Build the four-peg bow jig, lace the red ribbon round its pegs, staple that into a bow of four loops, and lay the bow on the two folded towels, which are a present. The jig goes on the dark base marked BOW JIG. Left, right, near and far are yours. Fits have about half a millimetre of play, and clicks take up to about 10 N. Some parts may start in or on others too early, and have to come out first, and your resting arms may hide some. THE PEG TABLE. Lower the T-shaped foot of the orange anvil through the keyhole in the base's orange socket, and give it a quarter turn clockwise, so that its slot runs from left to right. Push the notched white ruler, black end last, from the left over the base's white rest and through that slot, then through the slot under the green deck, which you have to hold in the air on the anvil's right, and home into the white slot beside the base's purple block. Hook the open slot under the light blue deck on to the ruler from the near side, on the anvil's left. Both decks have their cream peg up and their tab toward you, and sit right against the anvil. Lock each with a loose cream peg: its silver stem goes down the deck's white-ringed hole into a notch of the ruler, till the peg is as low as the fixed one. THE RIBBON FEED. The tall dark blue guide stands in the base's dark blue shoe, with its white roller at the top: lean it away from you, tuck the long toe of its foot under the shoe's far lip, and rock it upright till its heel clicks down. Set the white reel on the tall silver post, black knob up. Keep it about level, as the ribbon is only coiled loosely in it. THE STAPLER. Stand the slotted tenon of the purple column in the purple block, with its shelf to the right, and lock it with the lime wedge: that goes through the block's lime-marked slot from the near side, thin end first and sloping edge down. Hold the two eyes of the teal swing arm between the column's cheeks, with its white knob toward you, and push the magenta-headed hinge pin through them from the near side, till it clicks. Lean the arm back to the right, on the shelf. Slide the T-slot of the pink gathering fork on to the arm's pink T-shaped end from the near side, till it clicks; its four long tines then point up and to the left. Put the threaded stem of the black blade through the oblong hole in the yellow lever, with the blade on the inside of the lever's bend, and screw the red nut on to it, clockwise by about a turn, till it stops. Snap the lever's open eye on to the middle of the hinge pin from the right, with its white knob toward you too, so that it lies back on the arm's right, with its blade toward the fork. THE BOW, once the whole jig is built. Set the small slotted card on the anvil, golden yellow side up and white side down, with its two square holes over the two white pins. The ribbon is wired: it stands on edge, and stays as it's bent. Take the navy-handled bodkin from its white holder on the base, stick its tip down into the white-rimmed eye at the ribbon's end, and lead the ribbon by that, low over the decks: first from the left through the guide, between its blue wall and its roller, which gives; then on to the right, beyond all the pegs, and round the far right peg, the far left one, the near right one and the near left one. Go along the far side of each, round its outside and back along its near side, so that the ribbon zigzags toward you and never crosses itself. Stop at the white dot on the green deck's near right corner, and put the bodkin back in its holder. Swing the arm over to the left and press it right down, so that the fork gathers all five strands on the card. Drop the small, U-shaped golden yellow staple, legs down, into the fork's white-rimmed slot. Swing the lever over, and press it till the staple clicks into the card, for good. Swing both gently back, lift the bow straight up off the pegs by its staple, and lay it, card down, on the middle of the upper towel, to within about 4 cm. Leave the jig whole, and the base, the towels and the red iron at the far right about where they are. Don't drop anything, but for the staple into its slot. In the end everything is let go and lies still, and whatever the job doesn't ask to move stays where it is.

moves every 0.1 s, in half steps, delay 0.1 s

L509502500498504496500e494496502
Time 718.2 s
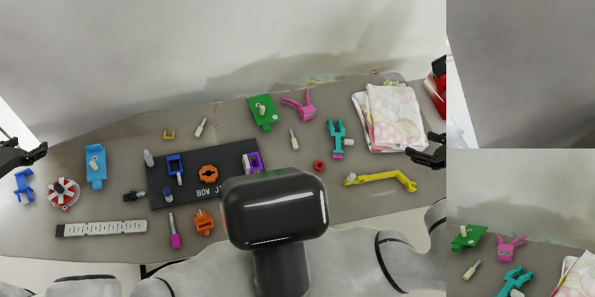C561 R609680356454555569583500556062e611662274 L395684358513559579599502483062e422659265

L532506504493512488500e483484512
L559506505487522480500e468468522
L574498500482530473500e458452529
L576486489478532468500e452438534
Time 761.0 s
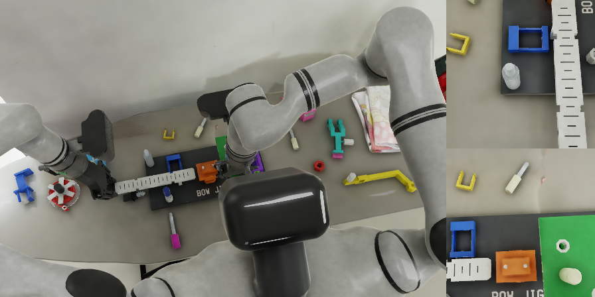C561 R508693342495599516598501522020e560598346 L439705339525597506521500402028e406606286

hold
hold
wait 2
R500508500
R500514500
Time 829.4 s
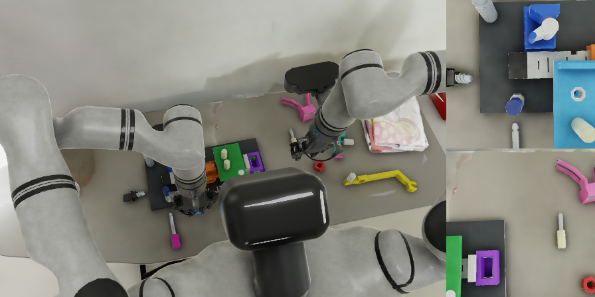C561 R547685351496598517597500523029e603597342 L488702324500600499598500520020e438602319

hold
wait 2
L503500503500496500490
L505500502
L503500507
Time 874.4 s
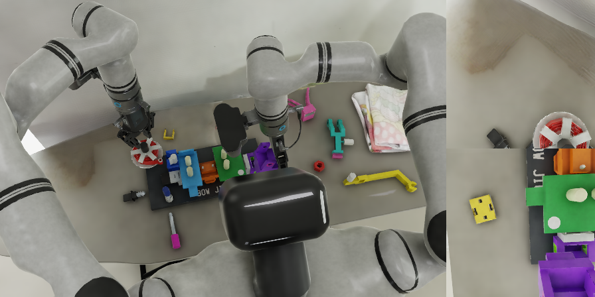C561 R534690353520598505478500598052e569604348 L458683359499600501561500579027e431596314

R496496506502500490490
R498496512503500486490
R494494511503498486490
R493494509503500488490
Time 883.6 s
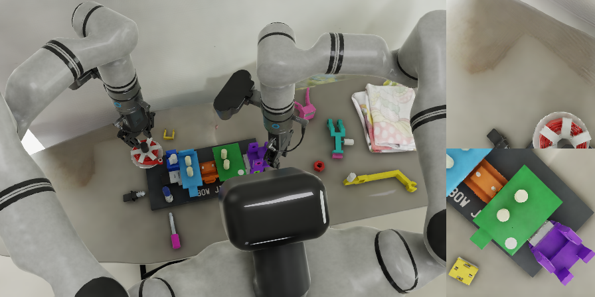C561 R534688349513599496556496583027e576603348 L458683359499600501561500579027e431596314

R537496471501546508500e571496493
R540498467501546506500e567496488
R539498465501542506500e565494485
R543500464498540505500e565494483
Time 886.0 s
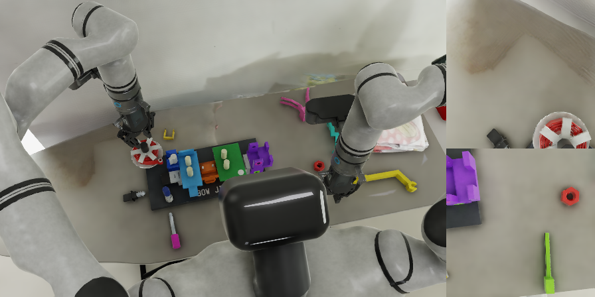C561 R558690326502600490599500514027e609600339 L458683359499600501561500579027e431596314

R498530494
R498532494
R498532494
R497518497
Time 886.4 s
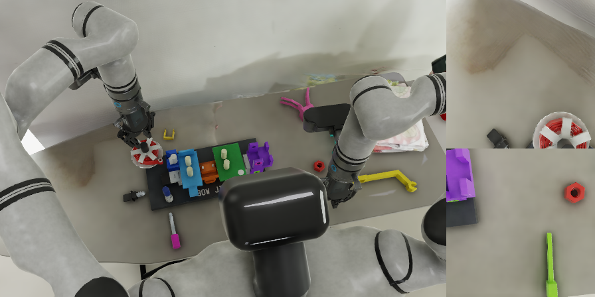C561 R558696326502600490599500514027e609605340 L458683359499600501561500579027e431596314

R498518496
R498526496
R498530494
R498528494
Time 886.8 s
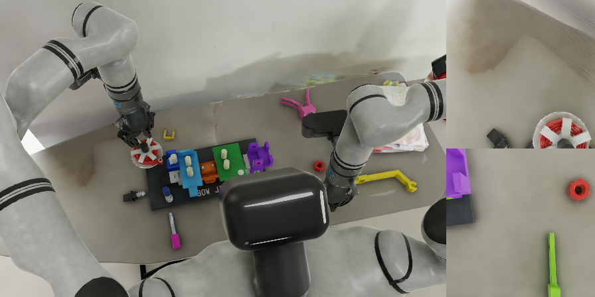C561 R558701325502600490599500514027e608608340 L458683359499600501561500579027e431596314

R498524496
R498522496
R497520497
R497516497
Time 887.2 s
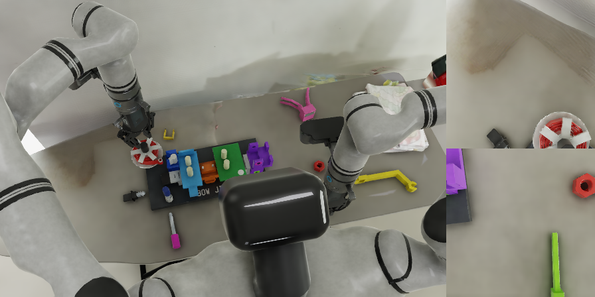C561 R558705325501600490599500514027e608612340 L458683359499600501561500579027e431596314

R497514499
R499514498
R499514498
R498514496
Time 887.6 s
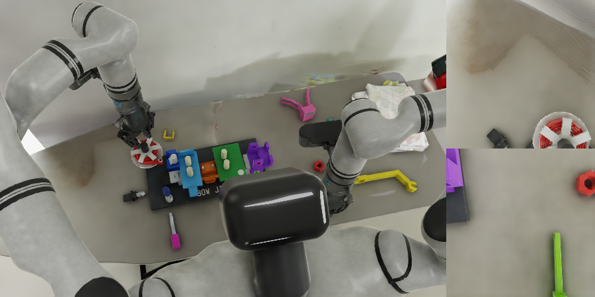C561 R558708324501600490599500514027e608614340 L458683359499600501561500579027e431596314

R497514497
R497512499
R497508499
R499508498
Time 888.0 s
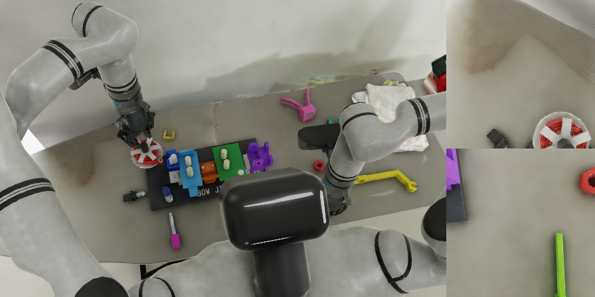C561 R558710324501600490599500514027e608616340 L458683359499600501561500579027e431596314

R499510498
R499512498
R497512499
R497510497
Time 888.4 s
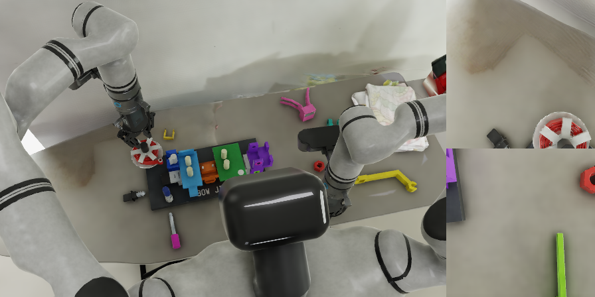C561 R559712324501600490599500514027e608617340 L458683359499600501561500579027e431596314

R498510496
R499510498
R499510498
R497508499
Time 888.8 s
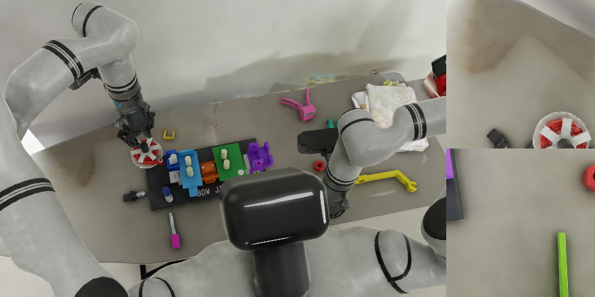C561 R559714324501600490599500514027e608618340 L458683359499600501561500579027e431596314

R497504499
hold
R499502498500502500474
R499502498500502500474
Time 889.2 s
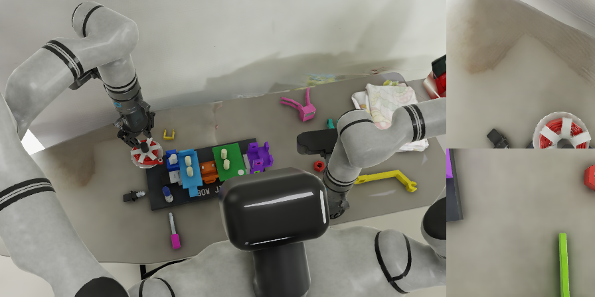C561 R558714324501600490599500514022e608619340 L458683359499600501561500579027e431596314

R499502498500500500485
R499502498500500500490
R499502498500500500490
R499502498500500500490
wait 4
R499490498
R499478498
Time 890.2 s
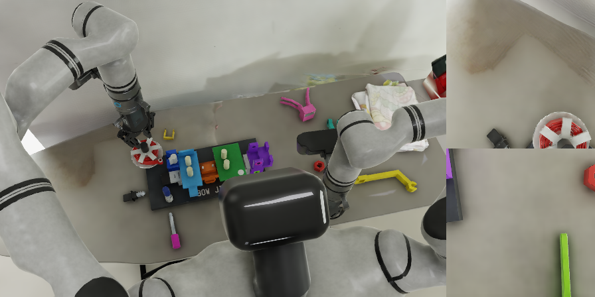C561 R558714323501600490599500514012e608619340 L458683359499600501561500579027e431596314

R499472503
R501472506
R502470504
R502470504
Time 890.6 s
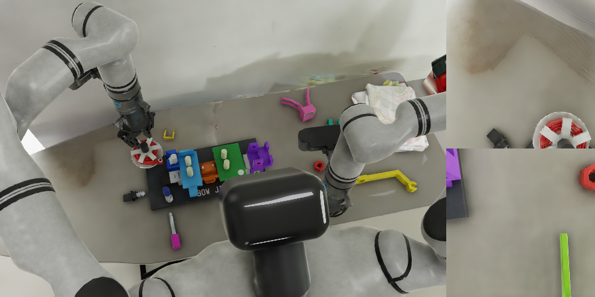C561 R558710323501599490599500513012e608616340 L458683359499600501561500579027e431596314

R502470504
R500482504
R502494504
hold
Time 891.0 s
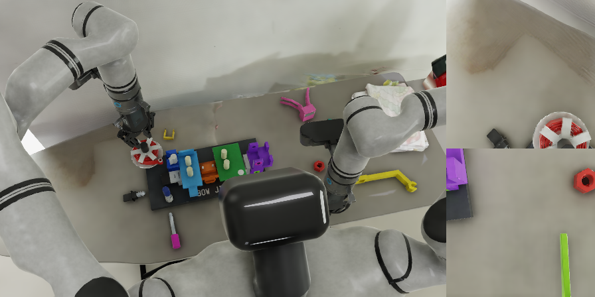C561 R558705323501600490599500514012e607612341 L458683359499600501561500579027e431596314

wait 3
R486502508e488506507
R447510523505496502490e453520523
R401518532509492505490e411536536
R374522526509488505490e381542538
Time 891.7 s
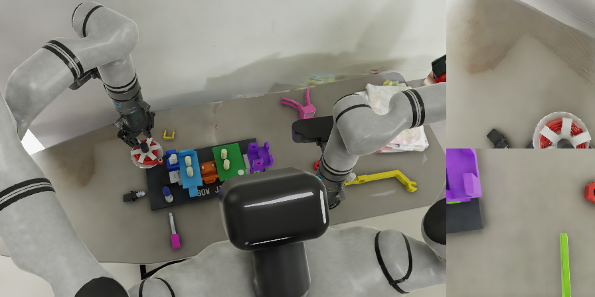C561 R552706327501600493599500514012e601614343 L458683359499600501561500579027e431596314

R373524514510486502490e370540528
R393522499509488500490e382532514
R432516490506490499490e421522504
R473508492502494499490e465510500
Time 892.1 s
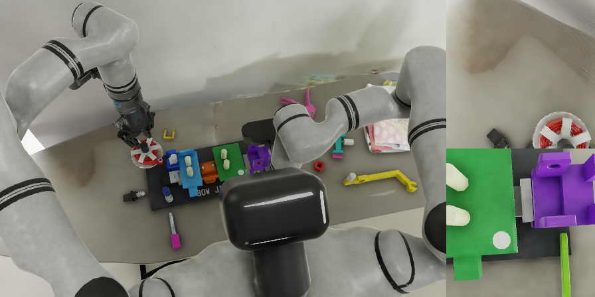C561 R529710330499600499598501520012e580621348 L458683359499600501561500579027e431596314

R495502498
hold
hold
hold
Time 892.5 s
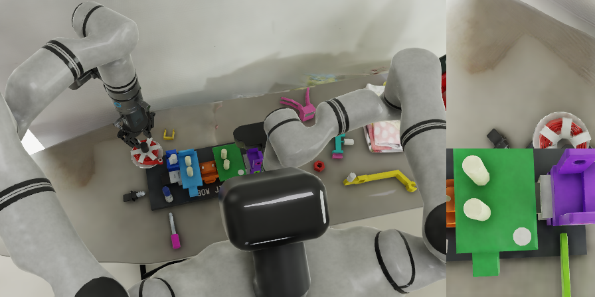C561 R527711330500600500598500522012e576622348 L458683359499600501561500579027e431596314

R503502501
R504502500
R502502506
R500500509
R500500509
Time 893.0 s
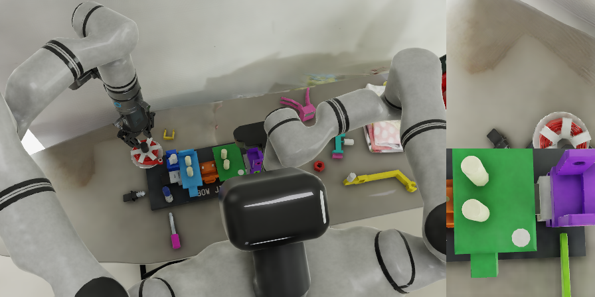C561 R527711330500600500597500523012e576622348 L458683359499600501561500579027e431596314

R497500508
R496500506
R496500506
R497500508
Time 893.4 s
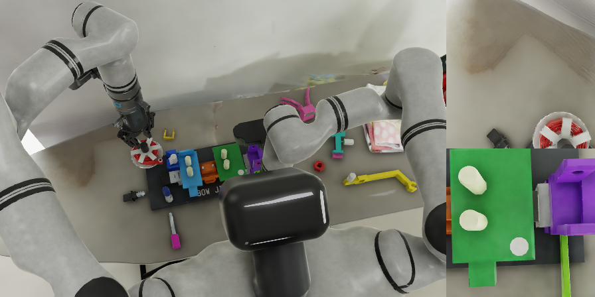C561 R527711332500600500597500522012e577622348 L458683359499600501561500579027e431596314

R496500511
R496500511
R495500509
R496498506
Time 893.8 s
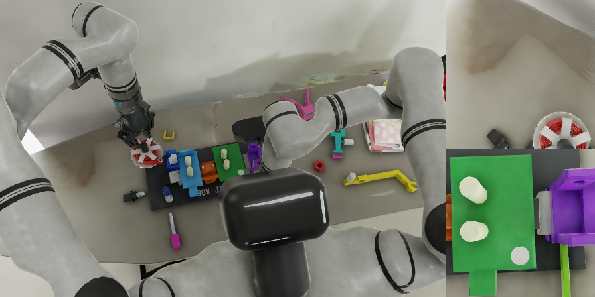C561 R527711333500600500597500522012e577622348 L458683359499600501561500579027e431596314

R499498503
hold
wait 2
R497500508
R496500515
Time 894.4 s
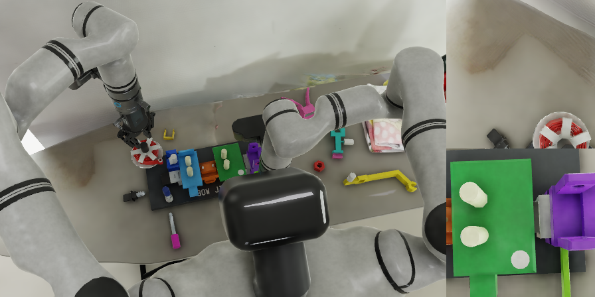C561 R527711334500600500597500522012e577621348 L458683359499600501561500579027e431596314

R494500516
R497500512
R497500512
R497500512
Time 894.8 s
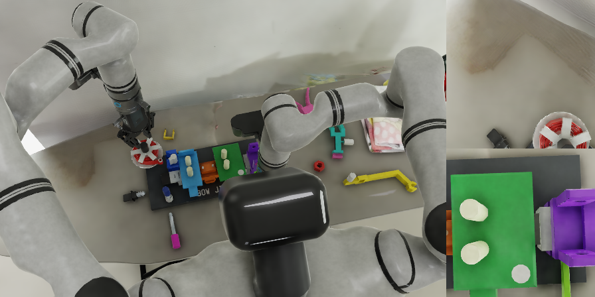C561 R526711337500600500597500522012e577621348 L458683359499600501561500579027e431596314

R496498511
R496498511
R498500510
R498500510
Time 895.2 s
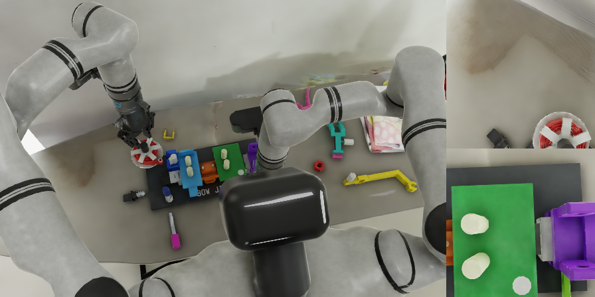C561 R526711339500600500597500522012e577621348 L458683359499600501561500579027e431596314

R498500510
R496498511
R496498511
R498500510
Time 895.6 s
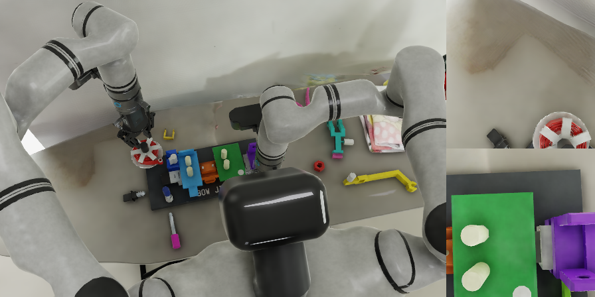C561 R525711341500600500598500522012e577621348 L458683359499600501561500579027e431596314

R498500510
R498500510
R497500508
R498500505
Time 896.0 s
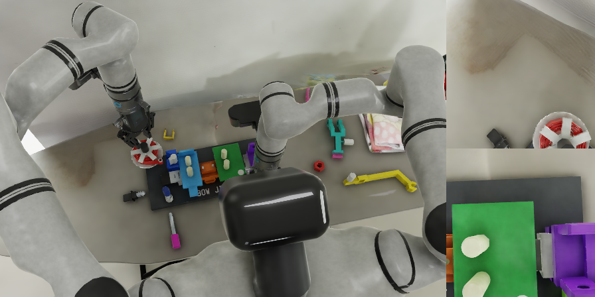C561 R525711342500600500597500522012e577621348 L458683359499600501561500579027e431596314

hold
hold
hold
R498500501502500499514
R500500500502500499509
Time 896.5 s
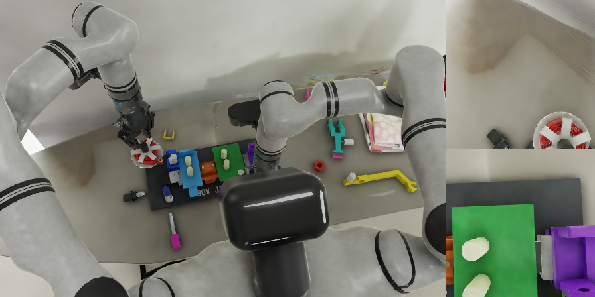C561 R525711343500600500598500522012e577621348 L458683359499600501561500579027e431596314

R501500497500500500507
hold
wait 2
R502500490514500503500
R504500483526500504500
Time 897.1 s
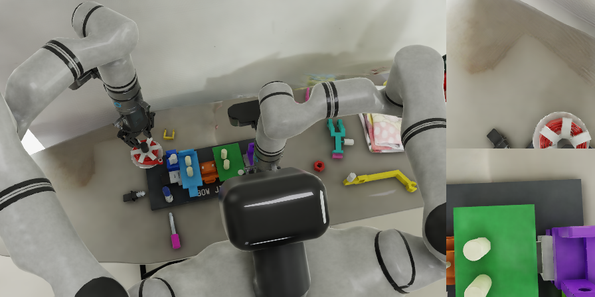C561 R525711343500600502598500521020e576621348 L458683359499600501561500579027e431596314

R502500484522496506500
R500498489520496506500
R503500488522498506500
R503500486521498504500
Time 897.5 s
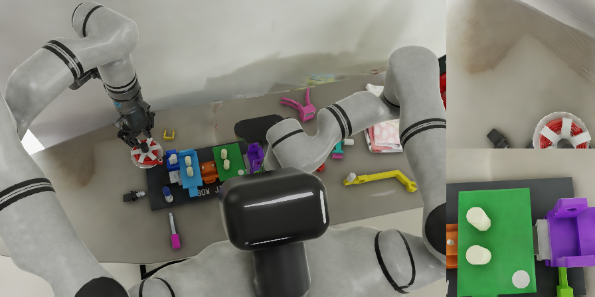C561 R526711339496598518598500521020e575621348 L458683359499600501561500579027e431596314

R500498489516498502500
R498498494507498501486
R497500499503498501486
R499500503500498500493
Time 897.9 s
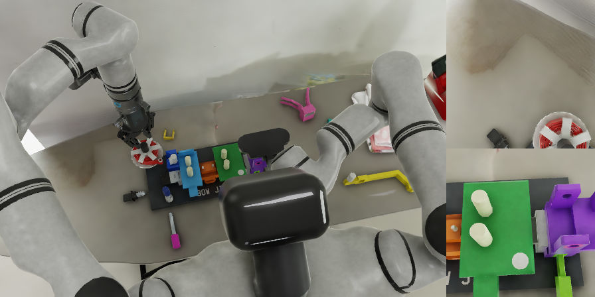C561 R526711338494596527598500522009e571623348 L458683359499600501561500579027e431596314

hold
hold
hold
hold
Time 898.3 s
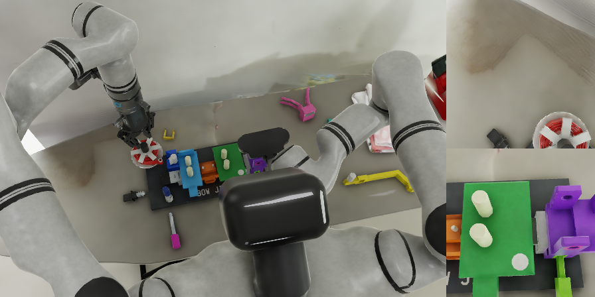C561 R526711338494596527597500523003e571623348 L458683359499600501561500579027e431596314

R497500503
R498500510
R497500512
R498500512
R499500507
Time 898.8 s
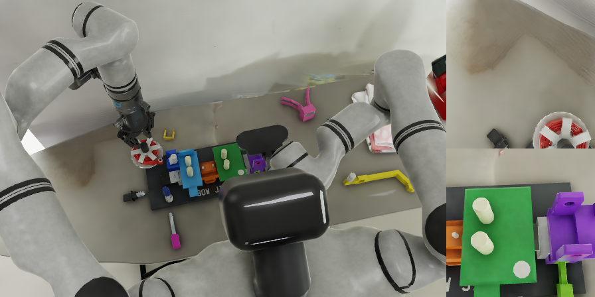C561 R525711339494596527597500522003e572623348 L458683359499600501561500579027e431596314

R500500509
R498500510
R498500512
R498500510
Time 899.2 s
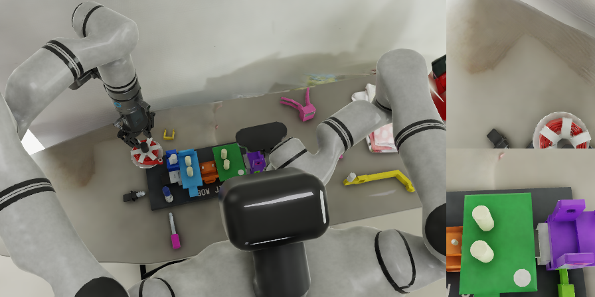C561 R525711341494596527597500522003e573622348 L458683359499600501561500579027e431596314

R498500510
R499500507
R501500506
R500500509
